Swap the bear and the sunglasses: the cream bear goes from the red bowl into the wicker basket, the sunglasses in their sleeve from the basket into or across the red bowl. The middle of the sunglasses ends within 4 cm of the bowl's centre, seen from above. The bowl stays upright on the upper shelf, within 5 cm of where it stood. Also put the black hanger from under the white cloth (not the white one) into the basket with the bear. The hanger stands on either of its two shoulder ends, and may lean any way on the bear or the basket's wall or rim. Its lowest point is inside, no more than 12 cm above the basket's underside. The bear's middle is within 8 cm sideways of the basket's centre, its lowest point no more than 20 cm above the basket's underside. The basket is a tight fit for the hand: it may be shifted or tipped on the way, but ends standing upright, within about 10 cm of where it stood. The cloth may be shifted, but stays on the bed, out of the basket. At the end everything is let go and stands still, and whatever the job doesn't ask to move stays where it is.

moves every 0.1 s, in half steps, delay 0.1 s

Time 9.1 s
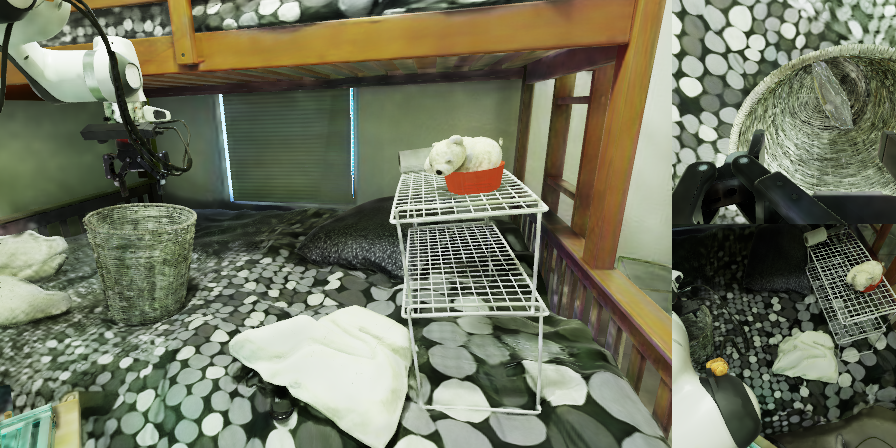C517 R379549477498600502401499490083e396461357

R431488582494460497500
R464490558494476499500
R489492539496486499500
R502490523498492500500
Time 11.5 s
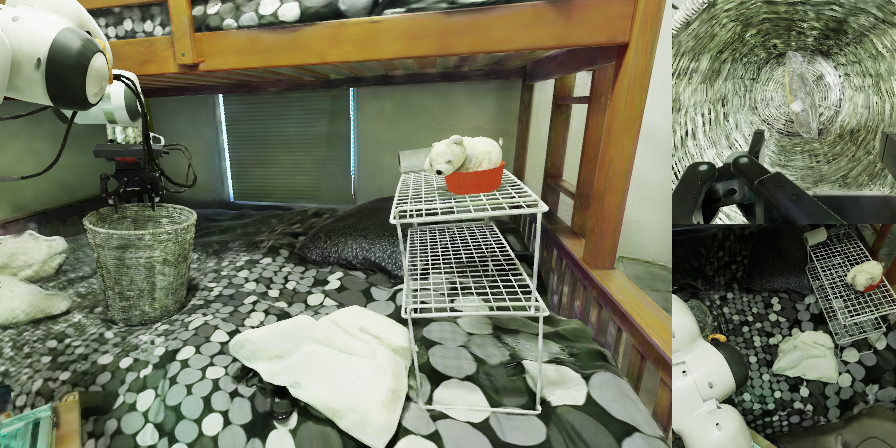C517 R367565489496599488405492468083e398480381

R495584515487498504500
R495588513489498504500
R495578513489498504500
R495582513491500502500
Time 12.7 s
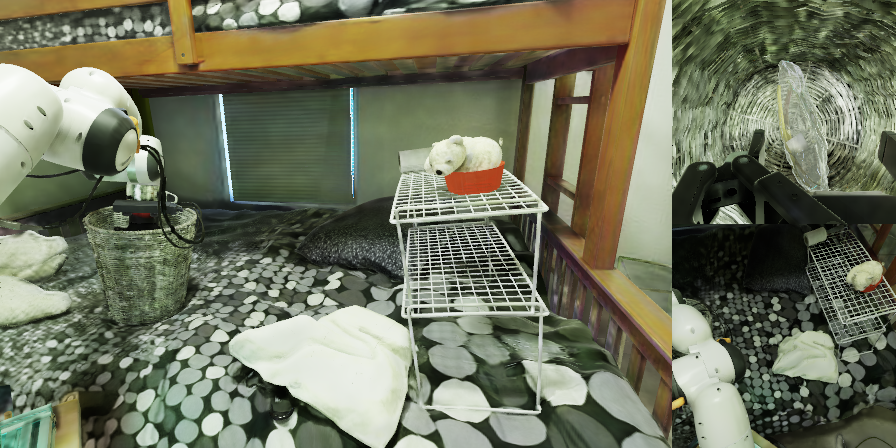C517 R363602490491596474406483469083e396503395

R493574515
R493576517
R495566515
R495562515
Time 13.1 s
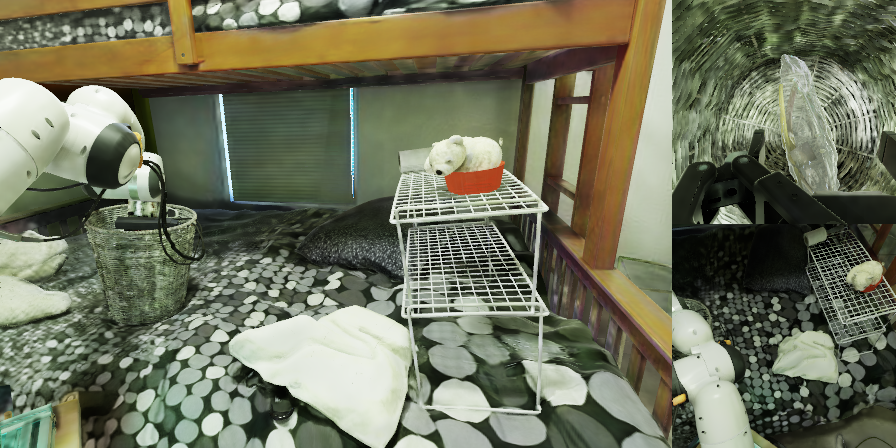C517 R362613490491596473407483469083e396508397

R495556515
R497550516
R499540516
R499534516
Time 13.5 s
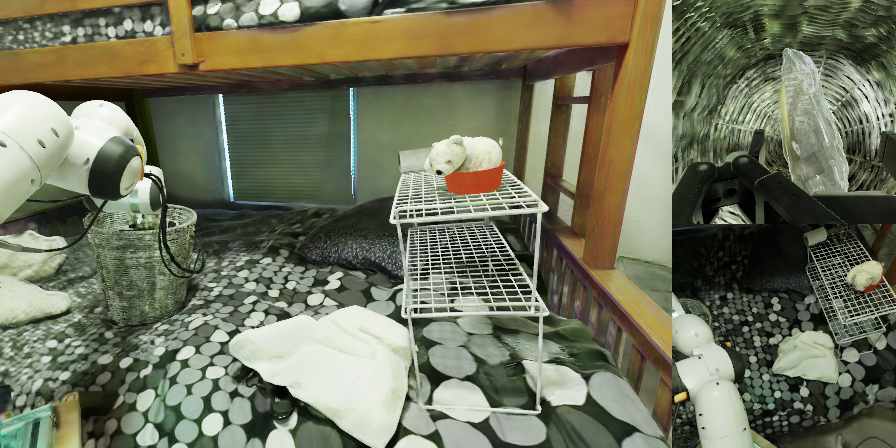C517 R361621489491596473407483469083e395513398

R501530516
R501528515
R503522515
R503522515
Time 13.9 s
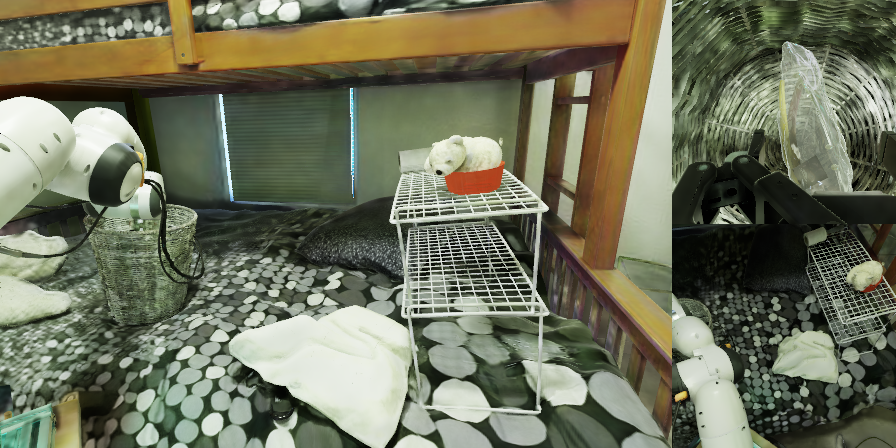C517 R360624490491596473407483468083e394515399

R503522515
R504524513
R504520513
R504516513
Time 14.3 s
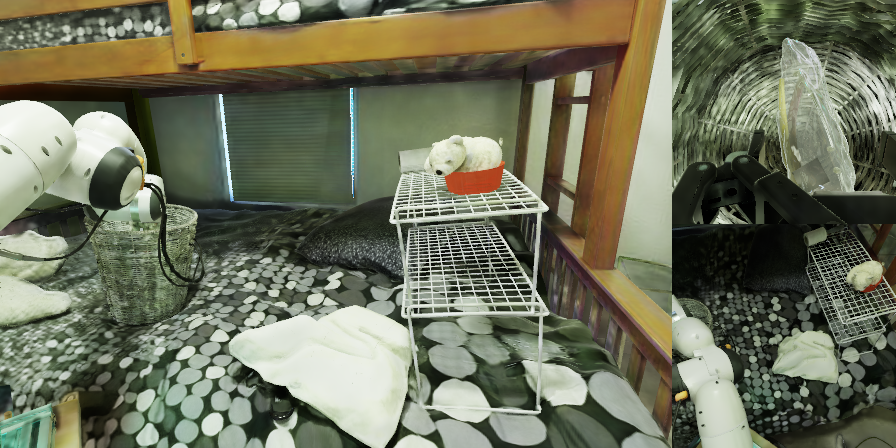C517 R360626490491596473407483469083e394517399

R506512513
R506508513
R506508513504502499460
R506508513504500499460
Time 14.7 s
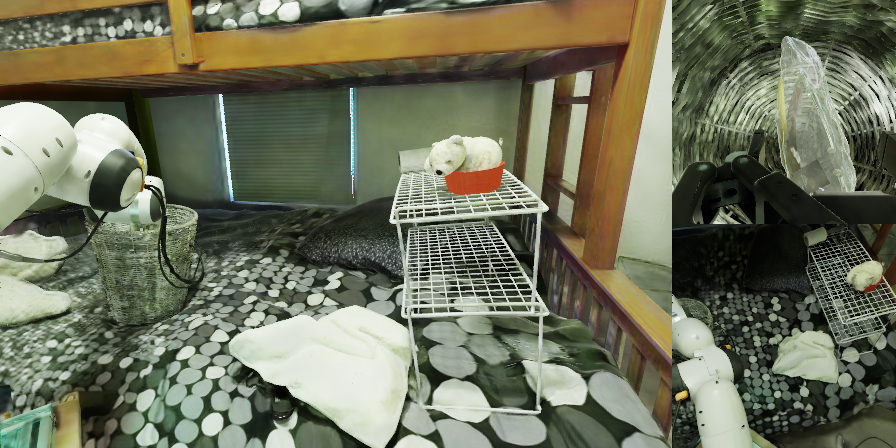C517 R360627490491596474407483469082e393517399

R504506511504500499460
R502504509502500500460
R499502504502500502460
R499502504502500502460
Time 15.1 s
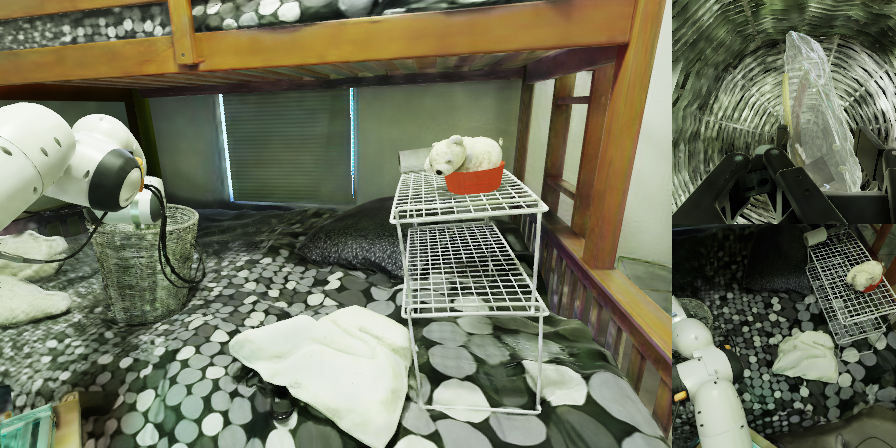C517 R360628491492597475406484468049e393518399

R500502502500500502460
R500502500500500502460
R500502498500500502460
hold
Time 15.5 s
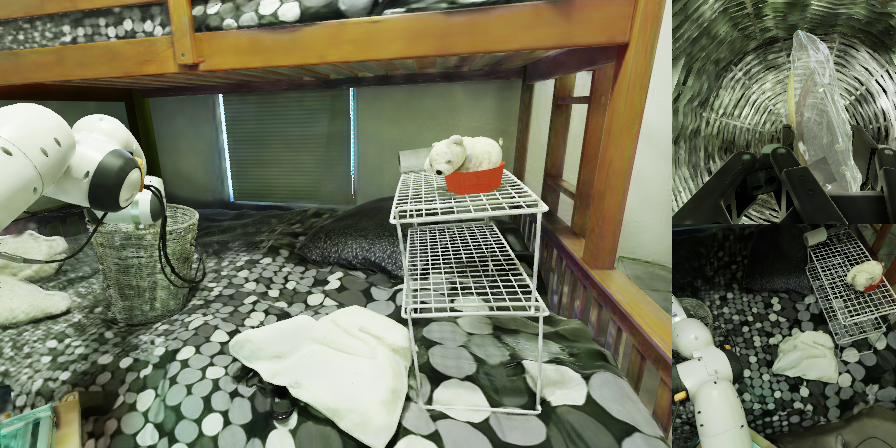C517 R360628492492597476406484468045e393518399

hold
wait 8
R503474496
R507446497
R511410496
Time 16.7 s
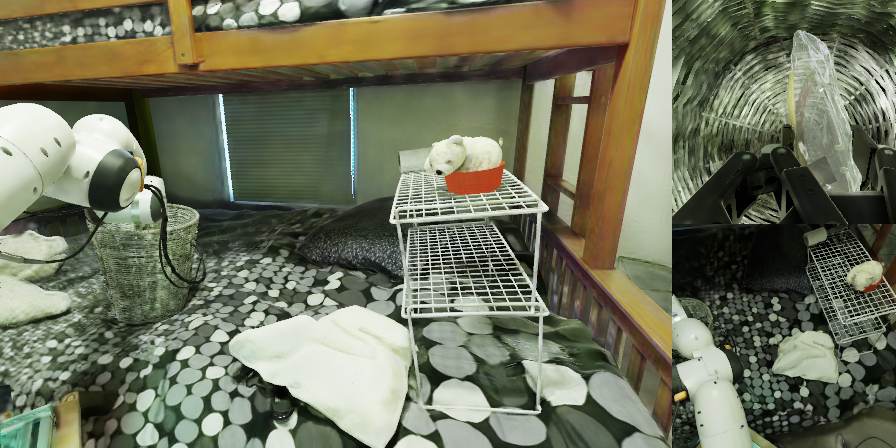C517 R360627492491597476407484468045e393517399

R517376495
R518350489
R518336481494502497490
R514330472497500495490
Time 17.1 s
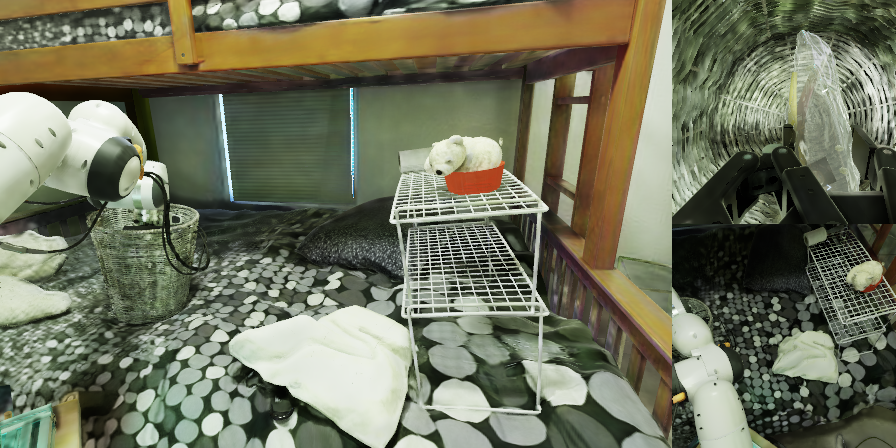C517 R363615495490597478407483468044e394512398

R510332467
R511328463501500494490
R512322460503500493490
R512312458510500490490
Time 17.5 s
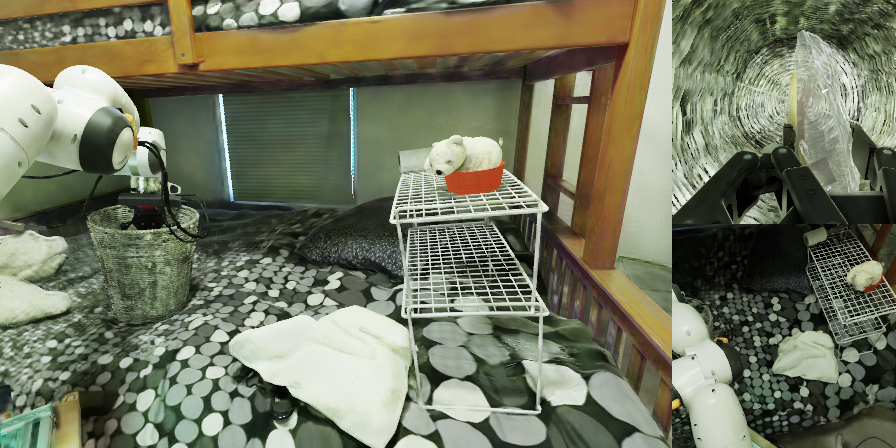C517 R365593497491598481407485467044e395501394

R515304454512500488490
R520302447515500487490
R527302442517502485490
R563328429515508485490
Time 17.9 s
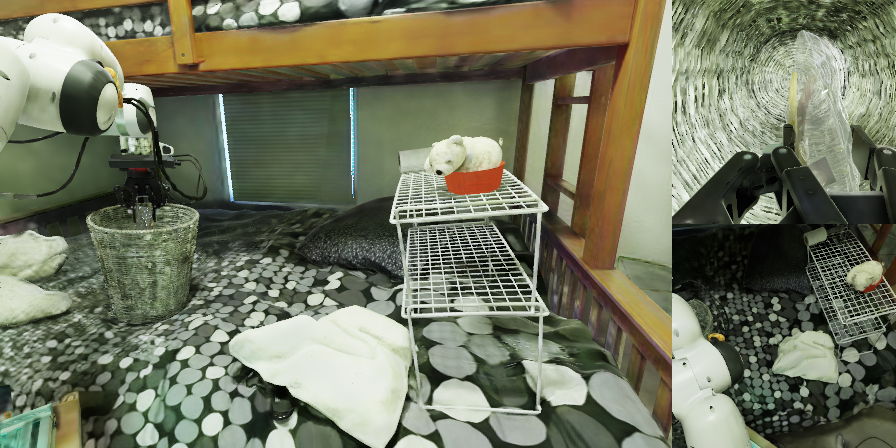C517 R367566498493599492407491465044e396486386

R597356417513516486490
R634410406506522489490
R657456404502528492490
R665498404497530493490
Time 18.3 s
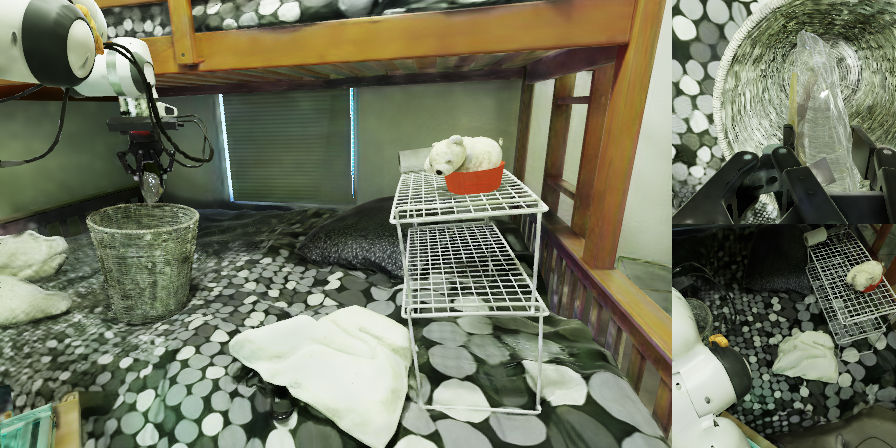C517 R382546492497600500404497472044e399472373

R663520405495532495490
R650548411490534498490
R636564416488536500490
R614592428483536503490
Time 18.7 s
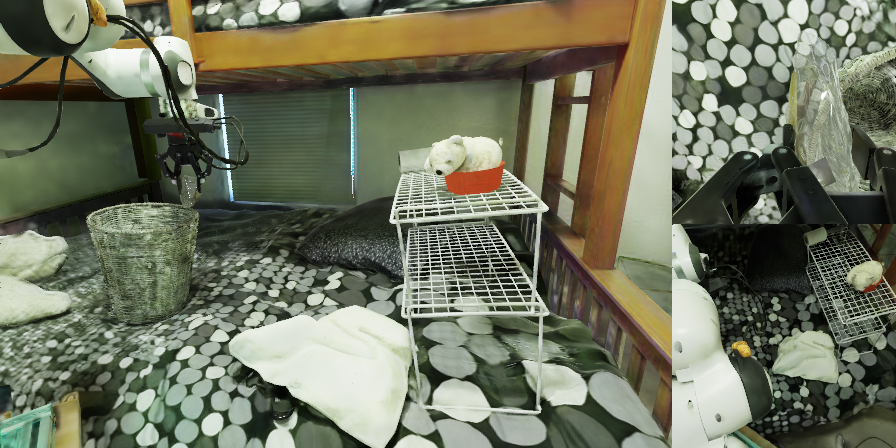C517 R410550483497600498401496488044e405467366

R595612439478534506490
R571634457476534510490
R556650472473536511490
R543658486473536511490
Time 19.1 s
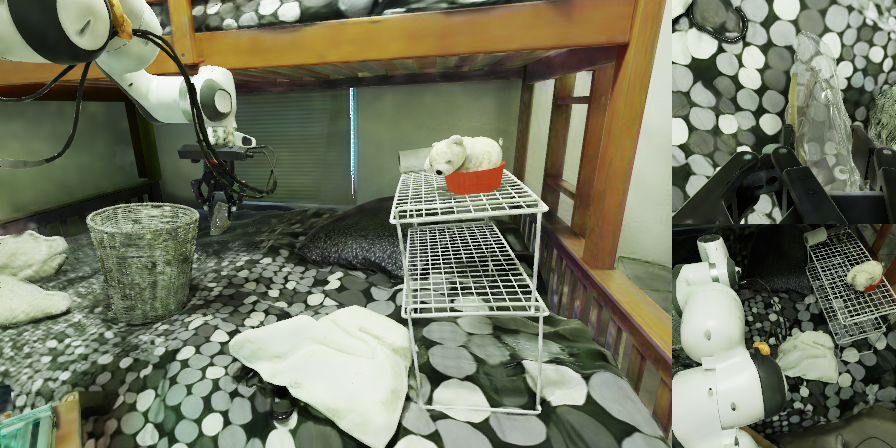C517 R428568474491599488400492504044e412471368

R539656497473534511490
R532646512478530510490
R526638521482526509490
R519626530487522506490
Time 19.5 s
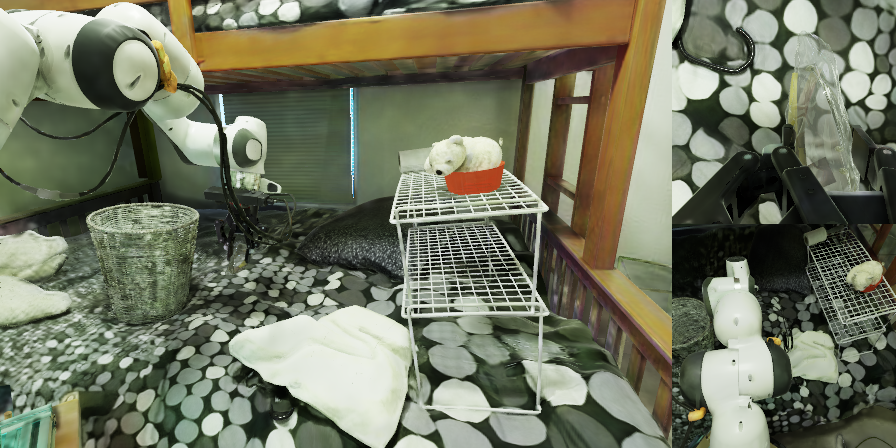C517 R436594472483596478402487518044e419484378

R513616537489518504490
R508606544492514500490
R505600548494510499490
R500576543494508497490
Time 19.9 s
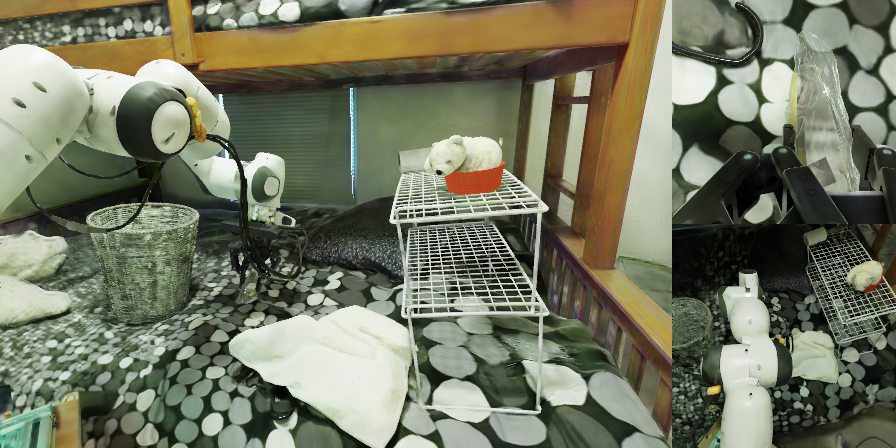C517 R439615475478594475404484523044e424500386

R497556534497508495490
R499532524497506493490
R499516516497506493490
R500500510495506493490
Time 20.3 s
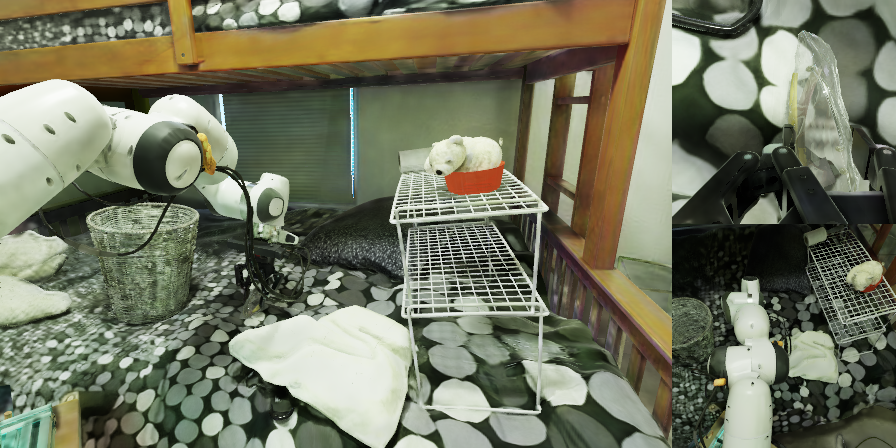C517 R439626478477594476405483524044e425511390

R499498506495506493490
R497498504495506493490
R498498502495506493490
R498498502495506495532
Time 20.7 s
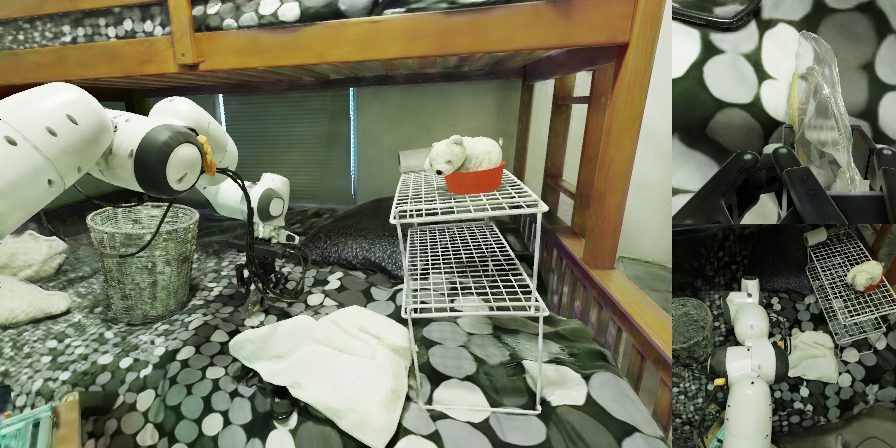C517 R440627479477594476405483524044e424512390

R498498502495506495532
R498498502495504495532
R498494500495502495524
R498490498496502497515
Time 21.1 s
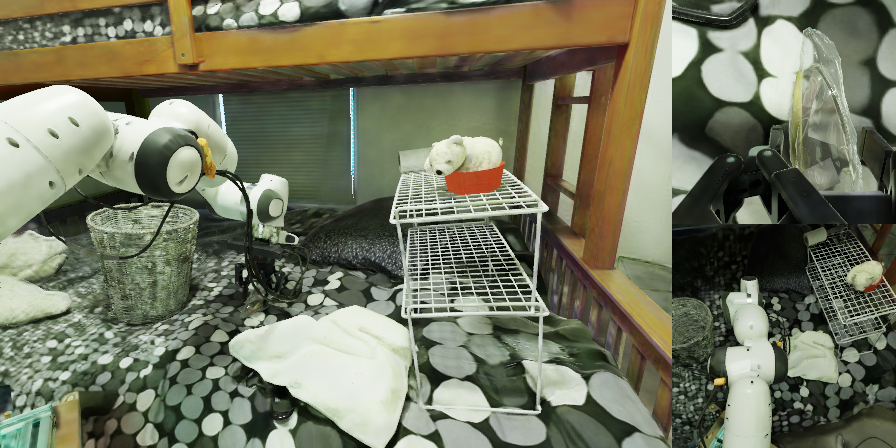C517 R440628480479595476405485526064e424513391

R498486498498500500507
R501488496
R499490496
R499494496
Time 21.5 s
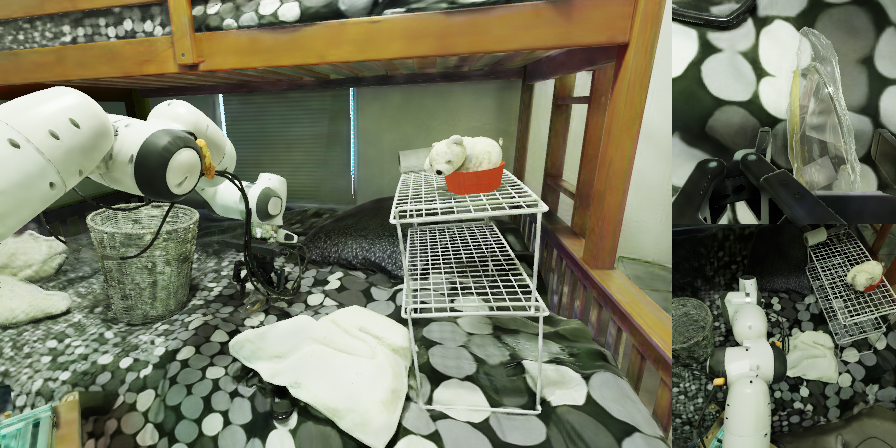C517 R440627480480595475405487527075e423514391

R499494496
R499494496
R499494496
R499496496
R499496496
R497498495
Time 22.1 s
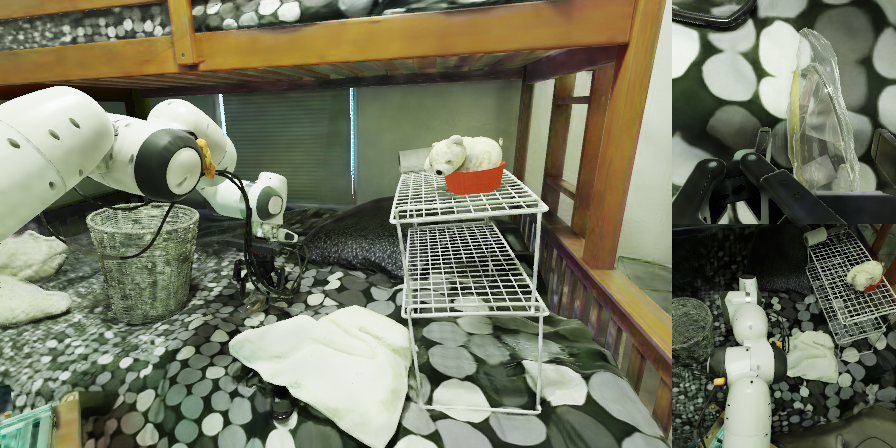C517 R440626480479594475405486527075e424514391

R497500495
R497500495
R499500496
hold
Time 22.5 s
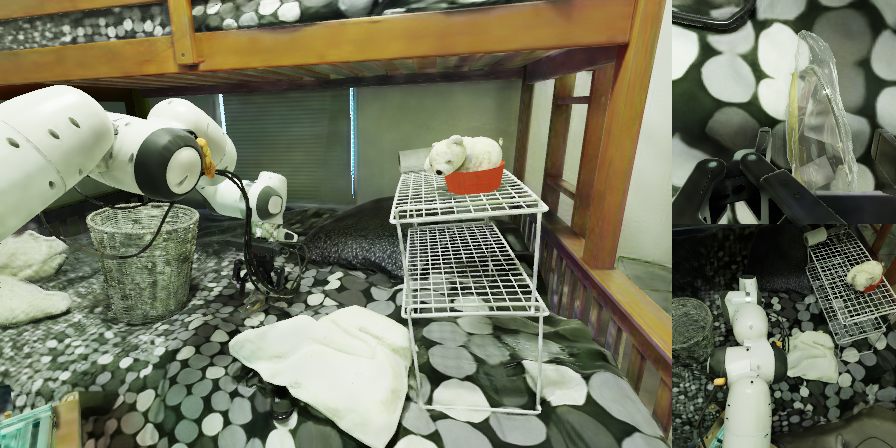C517 R439626480479594474405486527075e424513391

hold
hold
hold
R503476507
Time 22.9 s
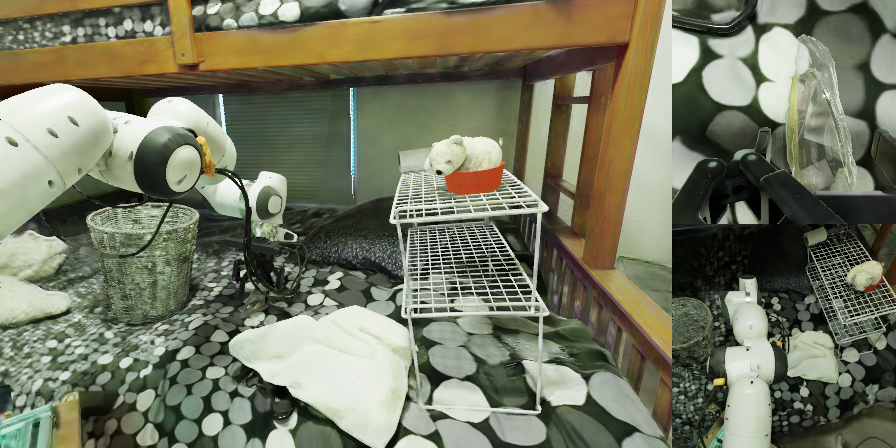C517 R439626479479594474405486527075e424512391

R506448509
R515400509
R524360505502502500500
R537340487504506499500
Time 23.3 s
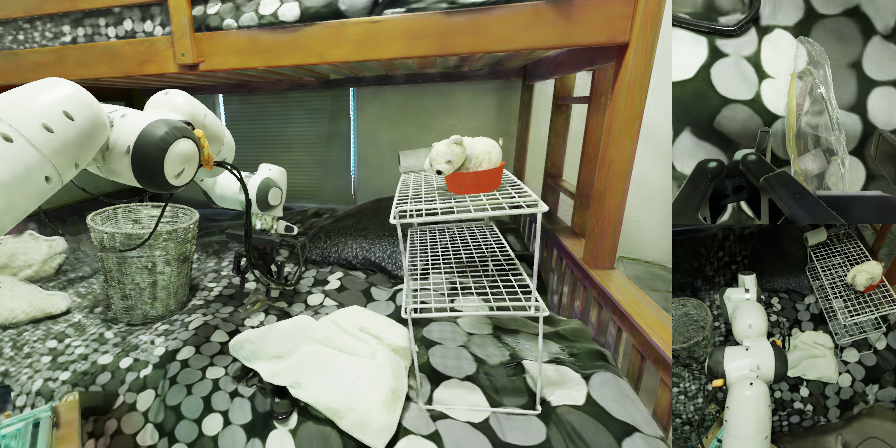C517 R441618480480595475404487526075e424509389

R548334471509508498500
R556344444511512496500
R558356422513514496500
R560364412515516497505
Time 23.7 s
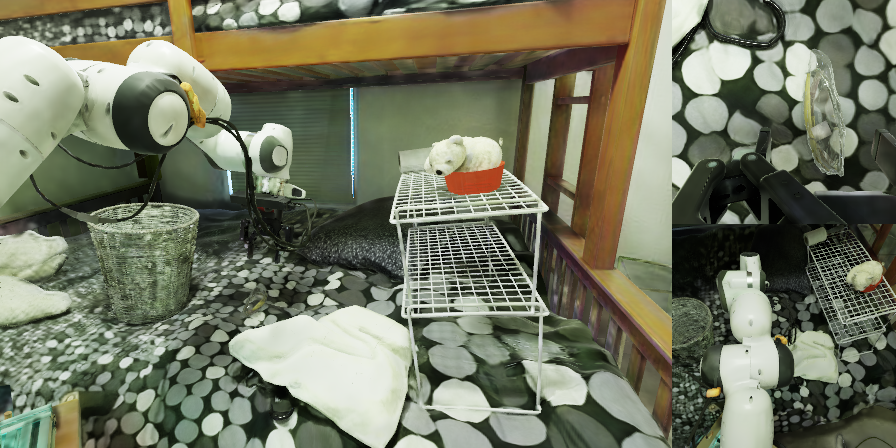C517 R450594478483596480405489529075e424494382

R560370410517516495505
R560372410520516494505
R559372414520516494500
R563372416522516494500
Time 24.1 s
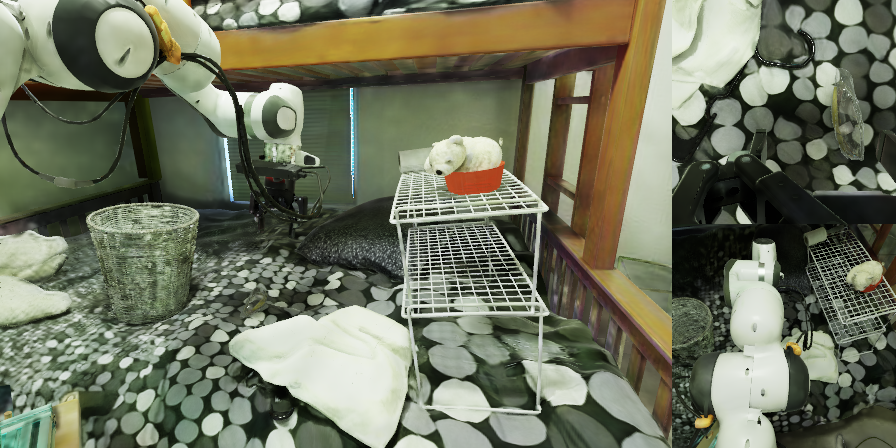C517 R462573465486598487407491536081e423476367

R568372421522516492500
R579376426524516492500
R587380431524516492500
R596386437524516492505
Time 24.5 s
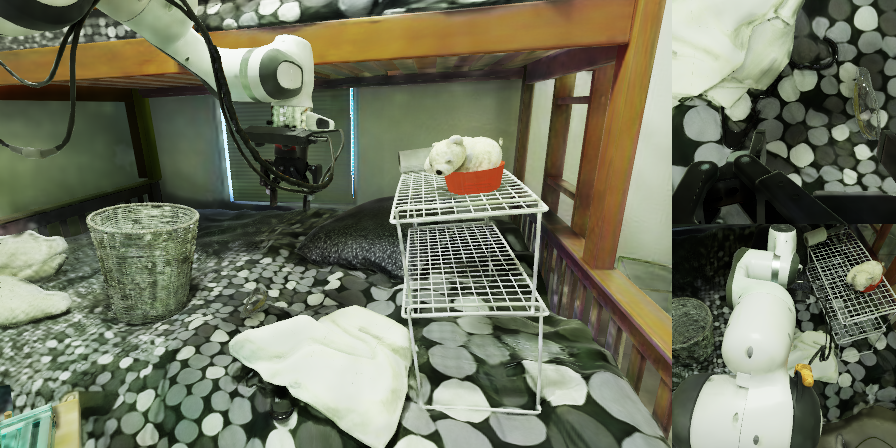C517 R475553451490599497410493542081e418464353

R605390443524516492505
R613396451526516493500
R620398456526514493500
R629402464526514493500
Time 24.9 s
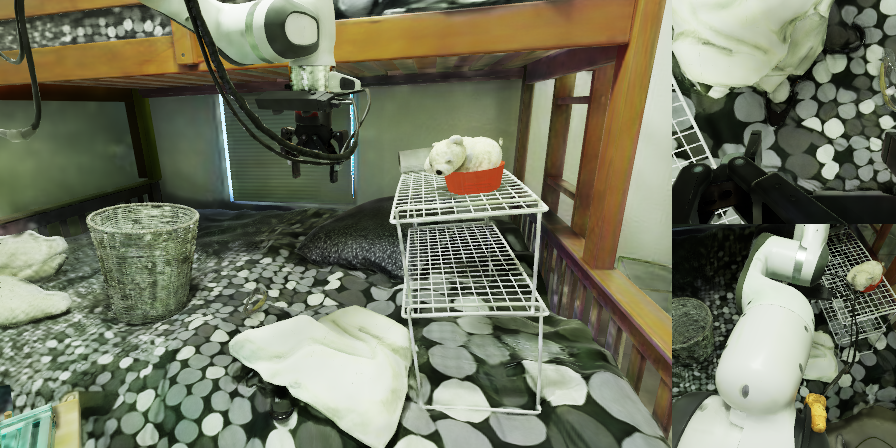C517 R491537439496600506413493549087e415459344

R638404472526514493500
R649408480524514492500
R656414485524512492500
R663422491524512492500
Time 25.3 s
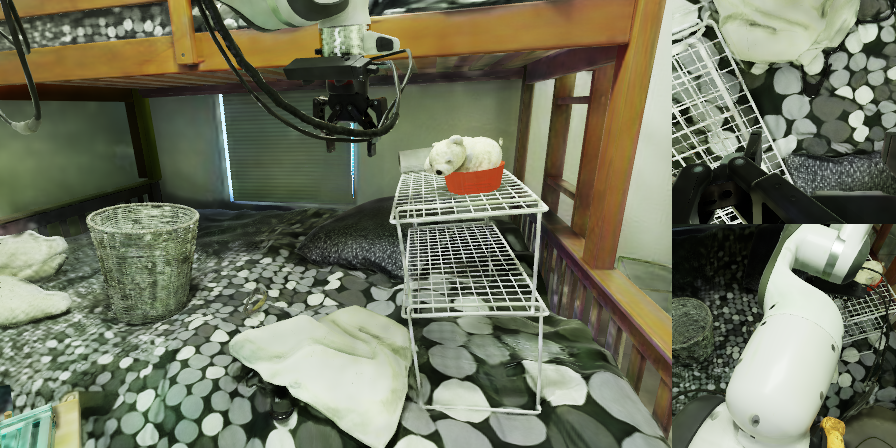C517 R510523429503599516417494555087e417459340

R670432496523512494500
R671440498521510496500
R673444503521510496500
R647454510519506498500
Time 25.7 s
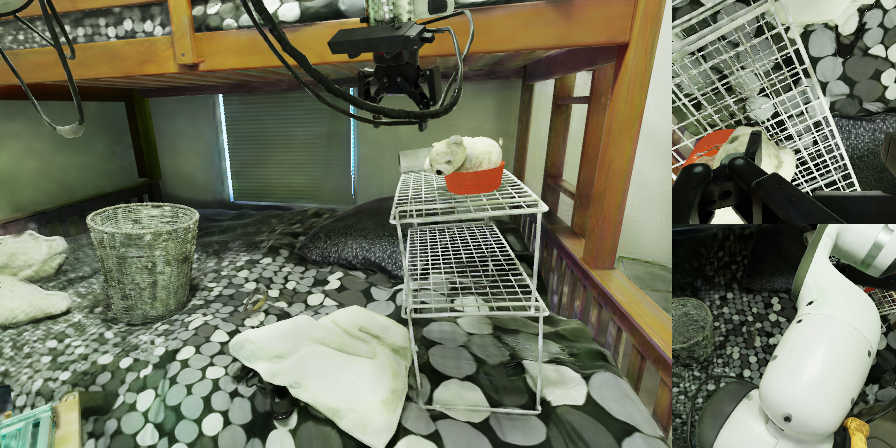C517 R533512423510597524421493561087e425463341

R621464515516504499500
R579476525512500500500
R549484530508498500500
R527490532506498499500
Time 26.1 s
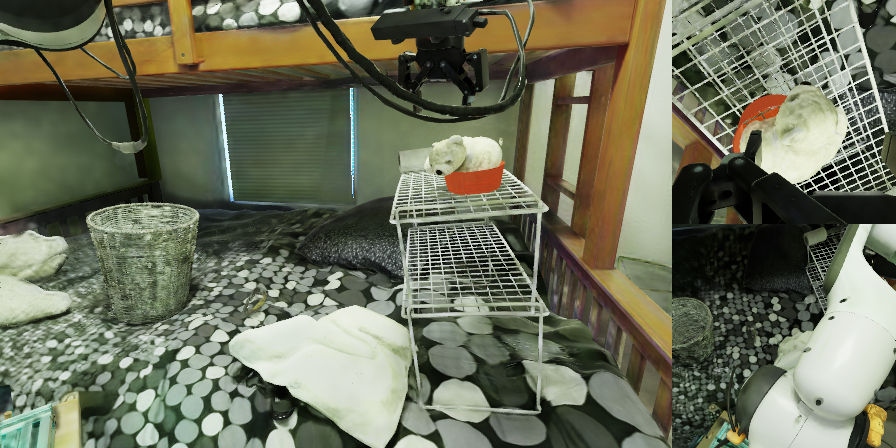C517 R548508420512595529423491564087e436470344

R517492530506496501500
R511494527506496501500
R510494524506498501500
R512492521
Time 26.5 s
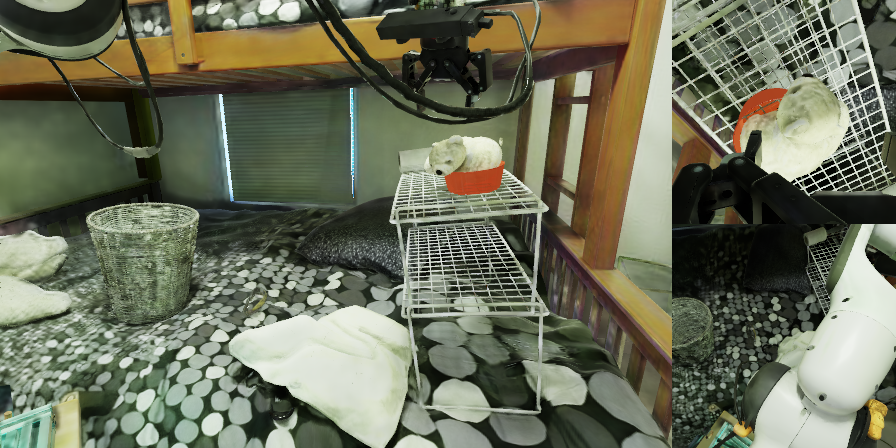C517 R549508422511595529423490563087e439472345

R513486515
R511478508
R506476503
R502480498
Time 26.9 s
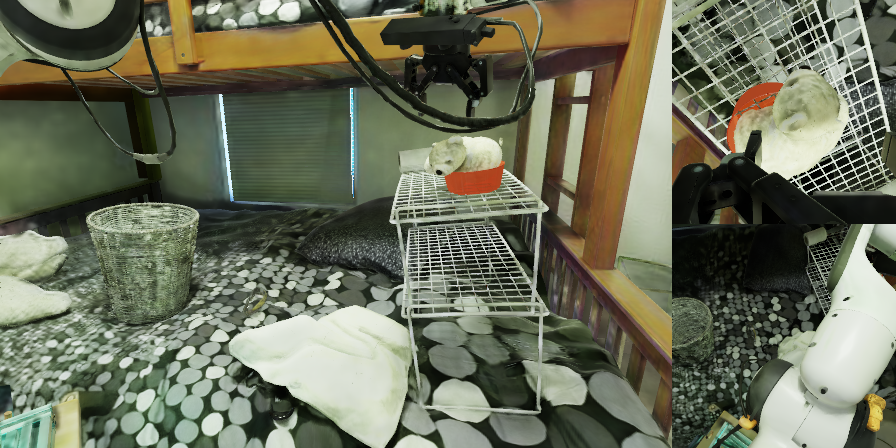C517 R550509424511594531423488563087e441475346

R500490498
hold
R498502498
R498504498
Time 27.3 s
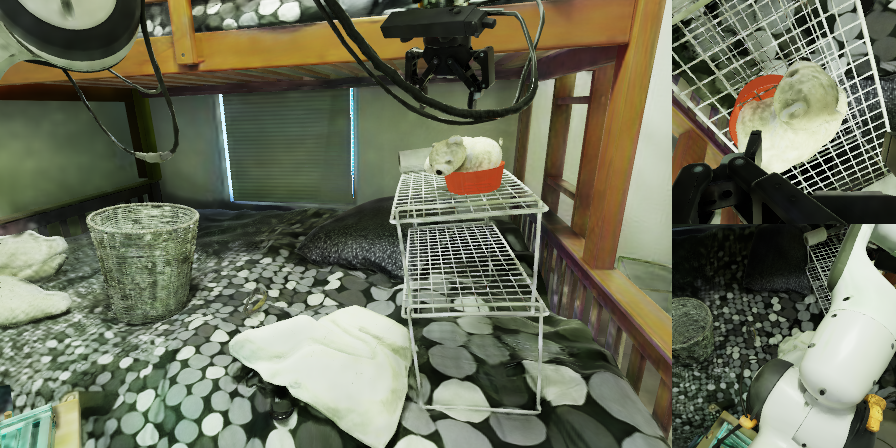C517 R551507424512594532423489563087e441475346

R498504498
R498504498
R498504500
R498502500
R498502500
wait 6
R501520496500498500500
R503540493
R507562493
R511574496500498498500
